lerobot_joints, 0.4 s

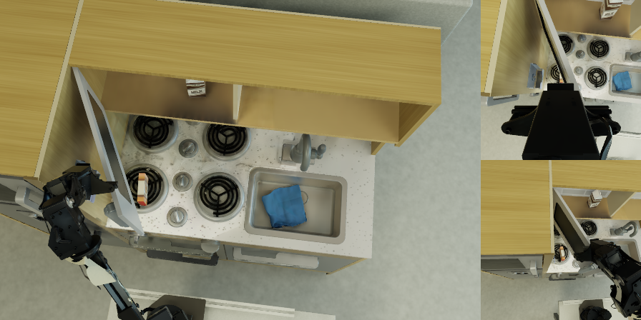R joints 39 -11 -29 -15 104 24, 232 129 450, 48 6 -88, 13 -99 0, 0. Camera 53 -149 1249, 30 4 -95, 14 -99 0
{"j1.pos": 39.4, "j2.pos": -11.0, "j3.pos": -29.1, "j4.pos": -14.5, "j5.pos": 103.6, "j6.pos": 23.6, "grip.pos": 0}

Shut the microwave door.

{"j1.pos": 28.4, "j2.pos": -15.7, "j3.pos": -18.7, "j4.pos": -9.6, "j5.pos": 94.0, "j6.pos": 16.6, "grip.pos": 0}
